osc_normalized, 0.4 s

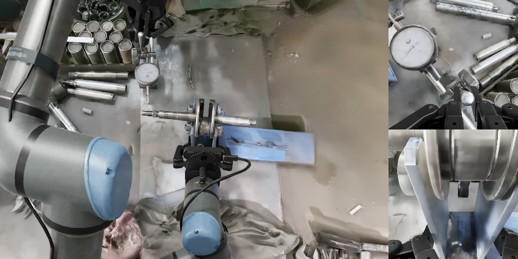R 558 42 101, 76 29 -59, 36 -93 1, 63. L 693 265 235, -43 8 -90, 20 98 0, 14. Camera 288 -41 1048, 29 12 -95, 40 -92 1

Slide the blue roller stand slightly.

[0.001, -0.018, 0.000, -0.011, 0.001, 0.055, 0.49, -0.015, -0.003, -0.052, 0.000, 0.000, 0.000, 1.00]
